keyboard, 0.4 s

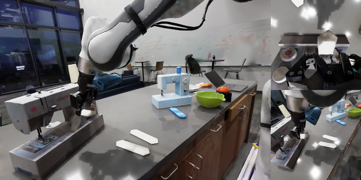R -226 201 497, -36 93 11, -35 -2 -94, 49. Camera 414, -2 25 97, 100 7 0

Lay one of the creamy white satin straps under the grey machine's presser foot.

> a51 f7 s36 x40
